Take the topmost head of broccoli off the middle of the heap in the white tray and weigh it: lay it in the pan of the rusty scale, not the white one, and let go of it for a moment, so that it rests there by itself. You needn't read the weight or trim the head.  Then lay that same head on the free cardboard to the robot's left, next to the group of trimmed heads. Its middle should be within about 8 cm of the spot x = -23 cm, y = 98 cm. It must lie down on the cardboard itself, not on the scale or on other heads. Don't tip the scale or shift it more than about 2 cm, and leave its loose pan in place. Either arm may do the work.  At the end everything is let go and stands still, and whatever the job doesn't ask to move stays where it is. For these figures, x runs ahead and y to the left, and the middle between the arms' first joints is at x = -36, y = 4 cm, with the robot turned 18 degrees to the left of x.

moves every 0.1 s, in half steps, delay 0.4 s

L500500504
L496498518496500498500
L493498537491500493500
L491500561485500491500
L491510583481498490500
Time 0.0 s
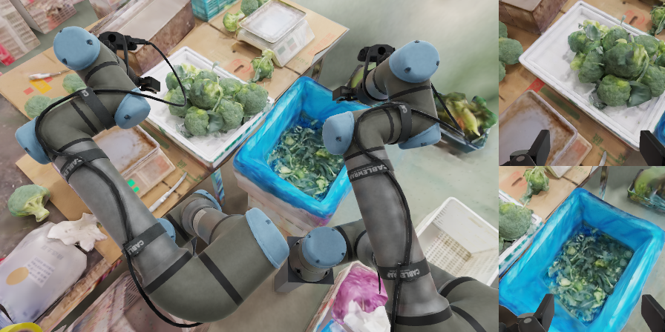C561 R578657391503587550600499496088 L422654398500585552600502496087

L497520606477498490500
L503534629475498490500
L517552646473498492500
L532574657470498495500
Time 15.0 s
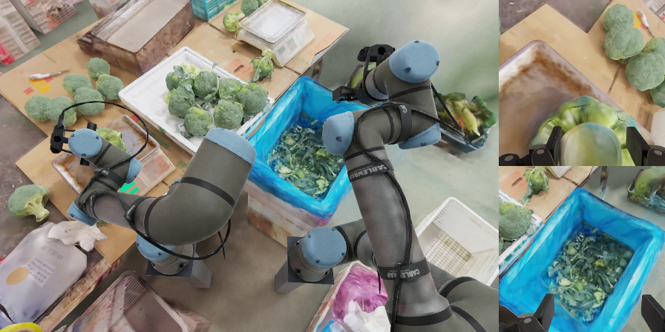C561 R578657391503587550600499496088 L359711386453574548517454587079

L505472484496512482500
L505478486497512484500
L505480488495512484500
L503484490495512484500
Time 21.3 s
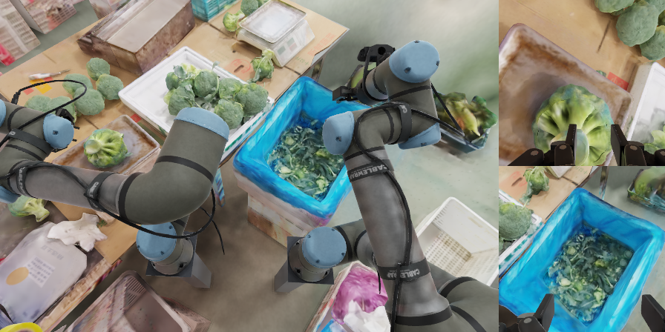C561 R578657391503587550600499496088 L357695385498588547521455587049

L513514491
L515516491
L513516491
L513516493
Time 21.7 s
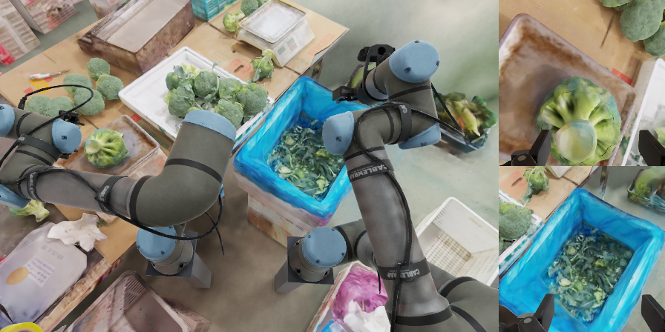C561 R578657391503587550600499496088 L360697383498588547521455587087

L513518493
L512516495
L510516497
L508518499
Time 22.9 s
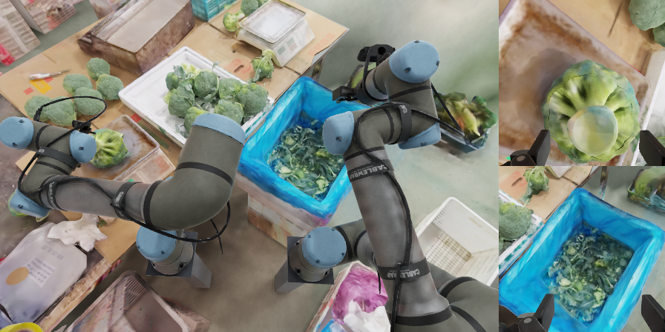C561 R578657391503587550600499496088 L365706381498588547522455586087

L499512506
L500510504
L500508504
L500508504
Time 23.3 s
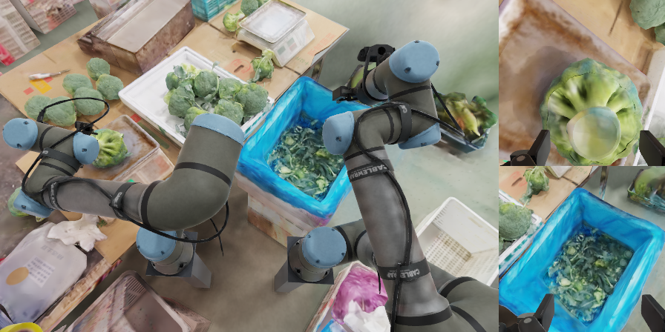C561 R578657391503587550600499496088 L366708382498588547522455586087

L502506504
L502506502
L500506502
L500506504
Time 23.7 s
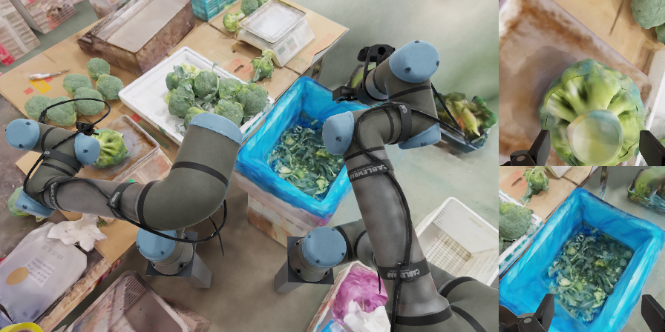C561 R578657391503587550600499496088 L365710383498588547522455586087

L500506504
L502506504
L500508502
L500506502
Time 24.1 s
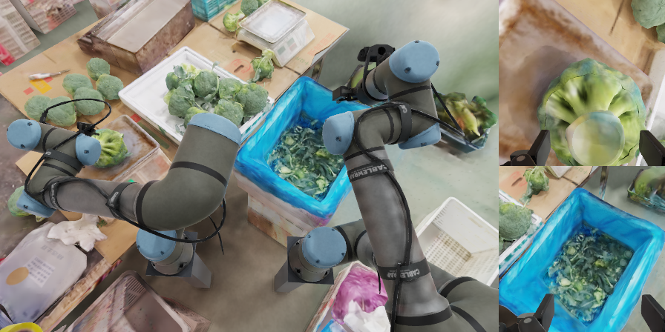C561 R578657391503587550600499496088 L366711384498588547522455586087

L500506502
L500506504
L502506504
L500506504
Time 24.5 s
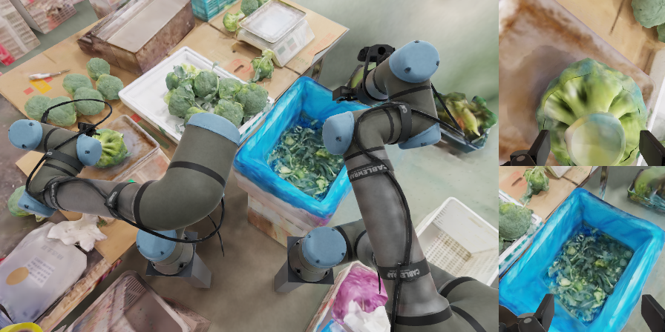C561 R578657391503587550600499496088 L366712384498588547522455586087

L500504502
L500504500500500500460
L502502500500500500460
L500502500500500500460
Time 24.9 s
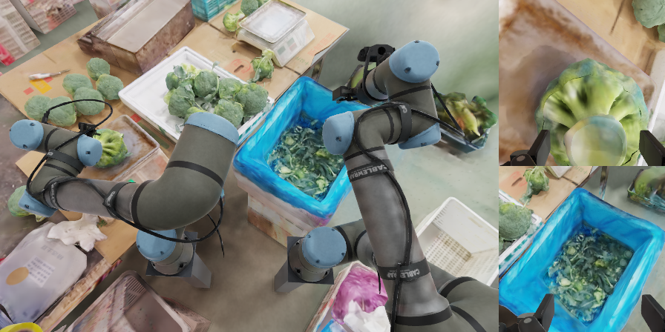C561 R578657391503587550600499496088 L366712385498588547522455586087

L500500500500500500460
L500500500500498500460
L500500500500498500460
L500500500500500500460
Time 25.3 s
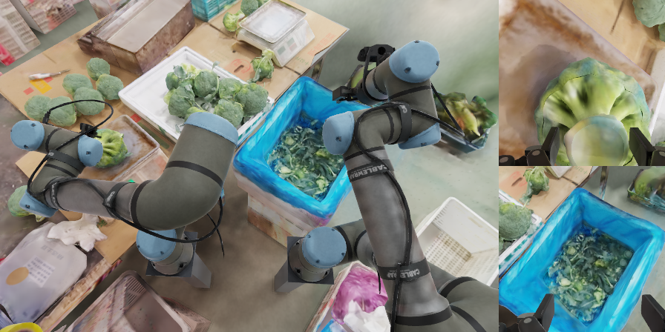C561 R578657391503587550600499496088 L366713385498588547522455586062

hold
hold
hold
hold
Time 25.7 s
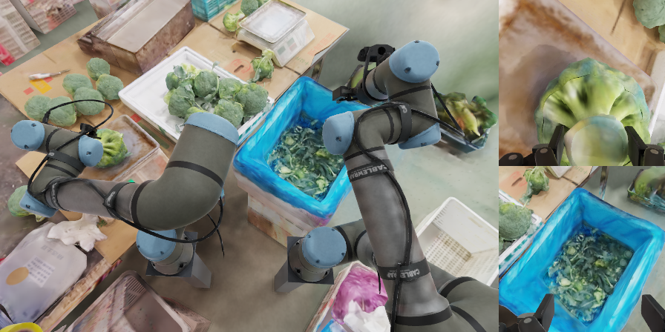C561 R578657391503587550600499496088 L366713385498588547521455587062

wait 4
L500496500
L500492500500498502490
L500482500
L498474500
L494458501
L490448503
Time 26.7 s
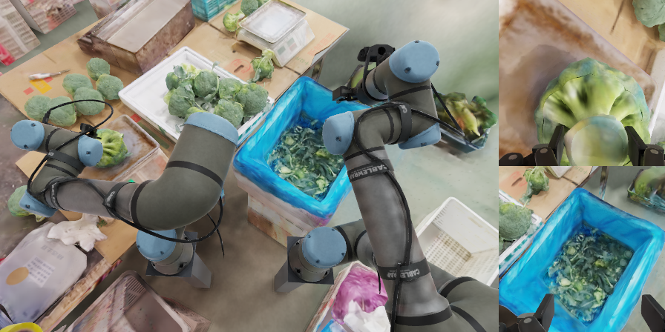C561 R578657391503587550600499496088 L366713385498588547521455587062

L471432509
L459426512
L430422522
L411426526
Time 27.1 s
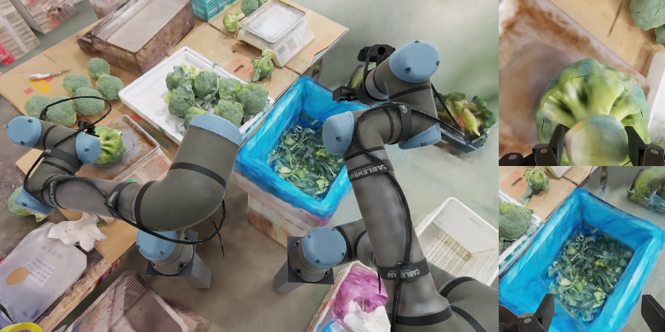C561 R578657391503587550600499496088 L365706385497588547521455587062

L395430531
L393430531
L395432531
L395430531
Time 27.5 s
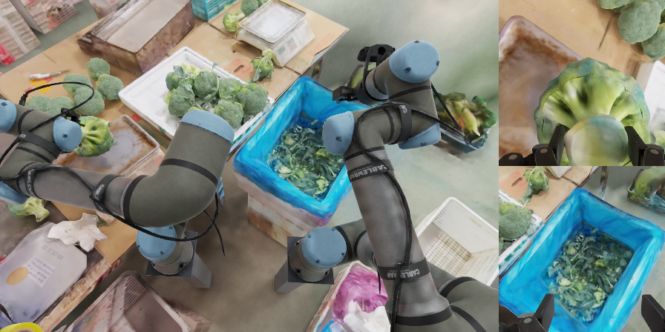C561 R578657391503587550600499496088 L354693388497588547521455587062

L434456520
L471480509
hold
hold
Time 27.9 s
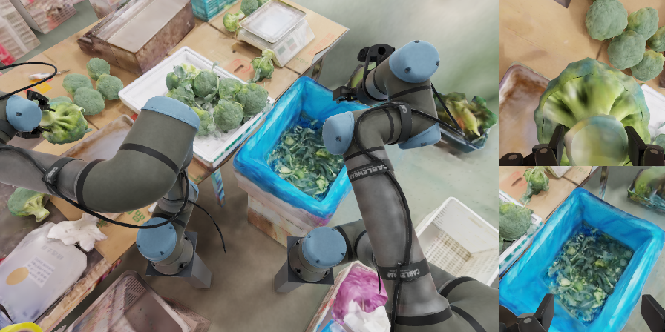C561 R578657391503587550600499496088 L335681393497588547521455587062

hold
hold
hold
hold
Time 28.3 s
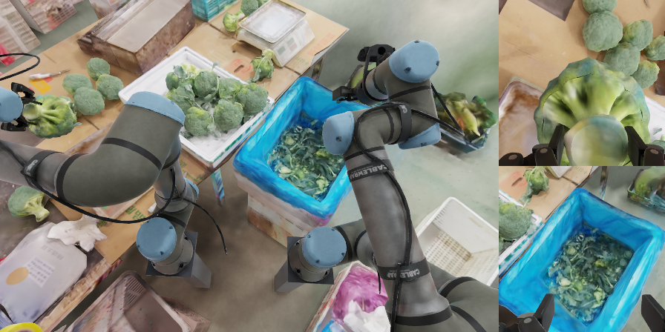C561 R578657391503587550600499496088 L331679395497588547521455587062

L486512503
L449544514
L401594527
L364644538
L354682541
L360702538
L383700534
L414672524
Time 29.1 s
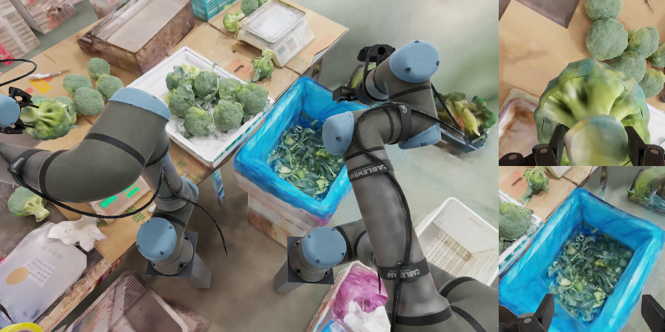C561 R578657391503587550600499496088 L317692398497588547522455587062

L448618516
L477556506
L492514501
hold
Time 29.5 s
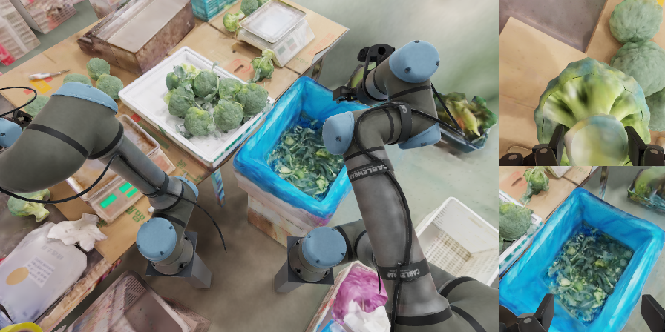C561 R578657391503587550600499496088 L295727405497588547521455587062

hold
hold
hold
L500504500
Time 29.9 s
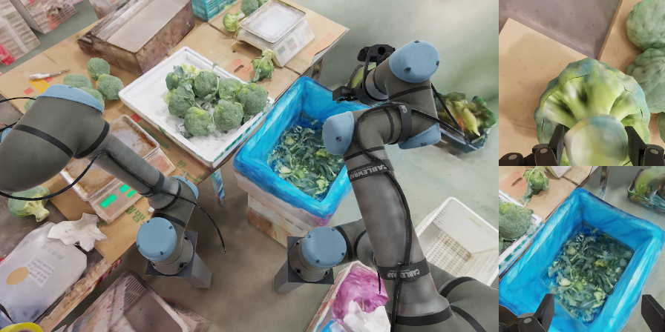C561 R578657391503587550600499496088 L292734405497588547521455587062

L500506500
L500508500
L500508500
L500508500
L500506500
L502506500
L502506500
L502506500
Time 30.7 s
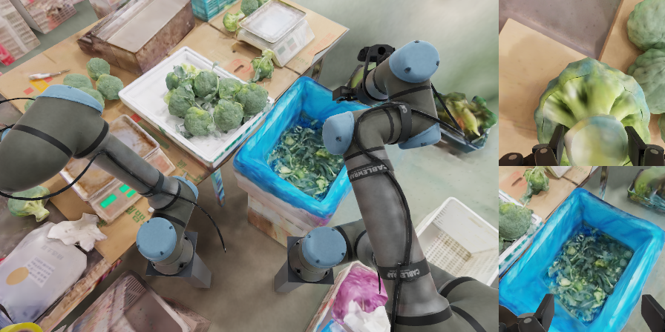C561 R578657391503587550600499496088 L292735405497588547521455587062

L500506500
L500508500
L500508500
L502508500
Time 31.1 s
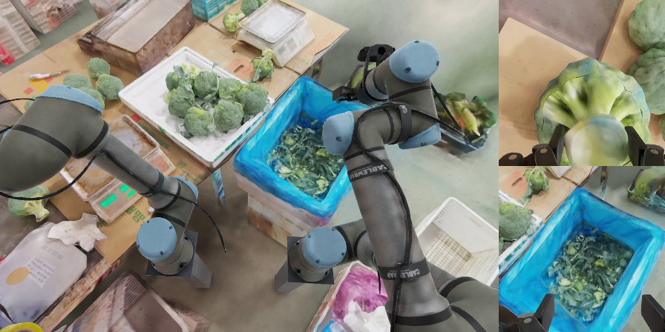C561 R578657391503587550600499496088 L292735405497588547521455587062

L502506500
L502508500
L500506500
L502506500
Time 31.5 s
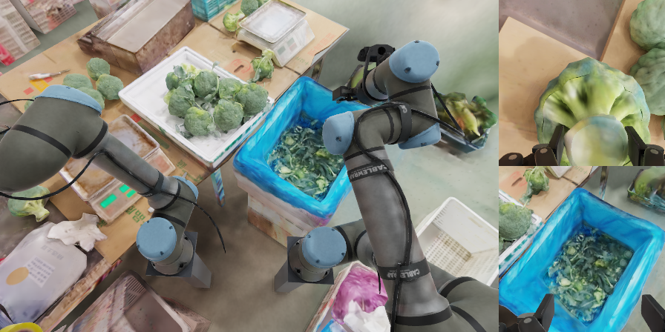C561 R578657391503587550600499496088 L292736406497588547521455587062

L502506500
L502506500
L500508500
L500506500
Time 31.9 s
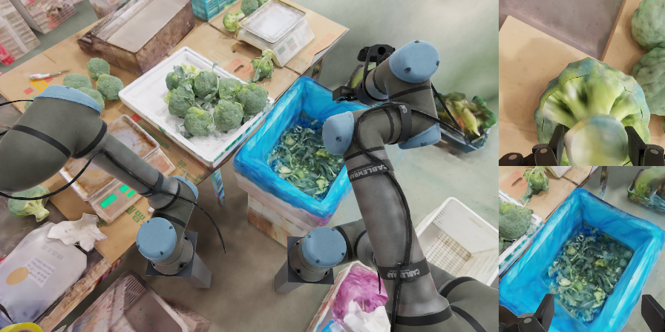C561 R578657391503587550600499496088 L292737405497588547521455587062

L500506500
L502506500
L502506500
L502508500
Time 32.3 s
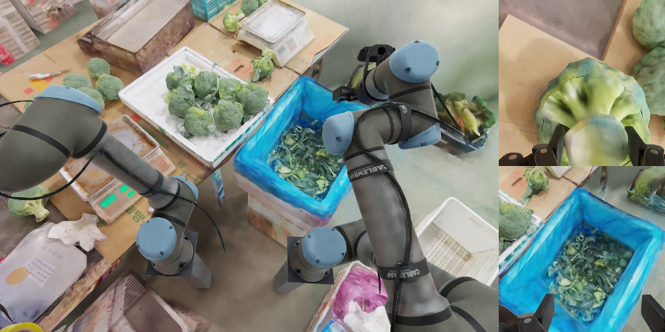C561 R578657391503587550600499496088 L292738406497588547522455587062

L500500500
hold
L502498498
hold
L500498498500500500525
L500498500500500500525
L501486492500500500525
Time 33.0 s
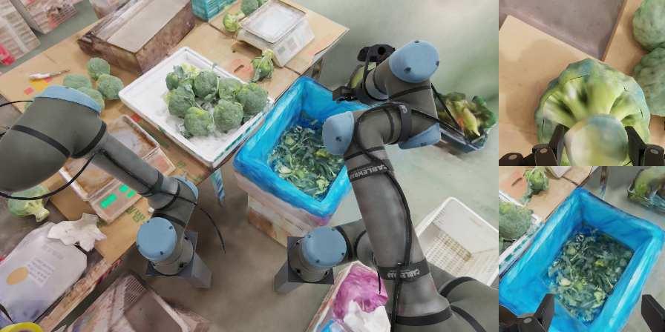C561 R578657391503587550600499496088 L292738406497588547521455587062

L501474486500502500521
L500450472500502500508
L501436466
L500410474
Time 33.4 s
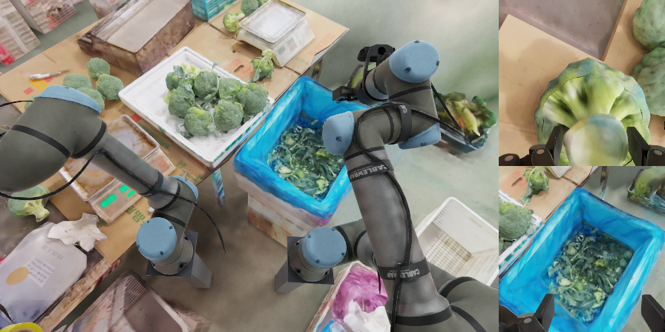C561 R578657391503587550600499496088 L292738405497588547521455587079

L501396490
L498402500
L500418500
L500456500
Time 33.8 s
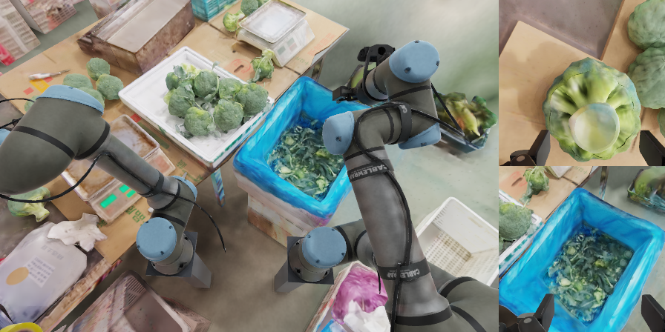C561 R578657391503587550600499496088 L292727400498589546522455587087

L500478500
hold
hold
hold
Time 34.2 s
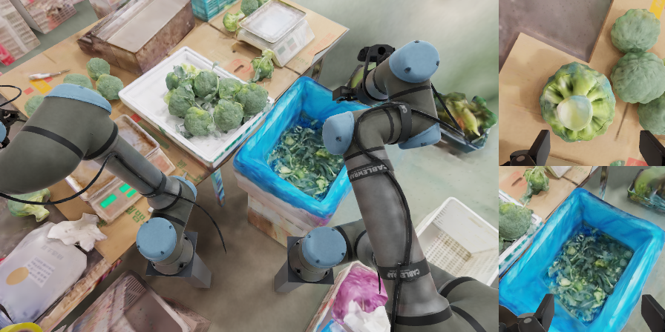C561 R578657391503587550600499496088 L292712400498588547522455587087

hold
hold
hold
hold
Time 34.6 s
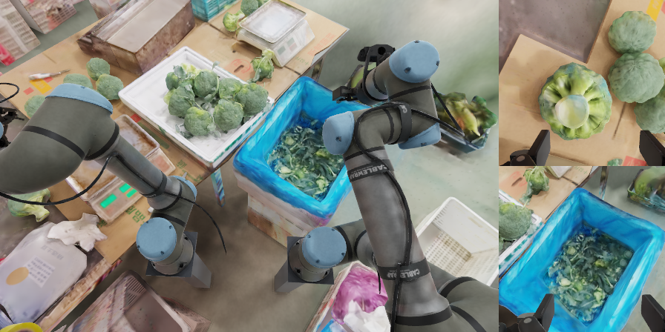C561 R578657391503587550600499496088 L292712400498588547522455587087

hold
hold
hold
hold
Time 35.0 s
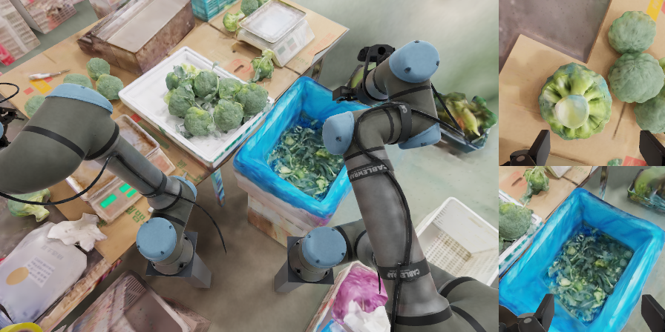C561 R578657391503587550600499496088 L292712400498588547522455587087

hold
hold
hold
hold
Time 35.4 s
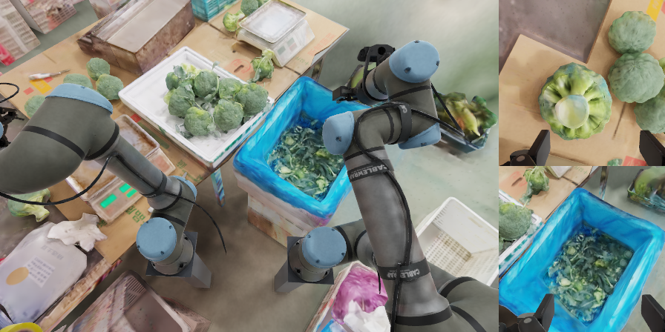C561 R578657391503587550600499496088 L292712400498588547522455587087

done
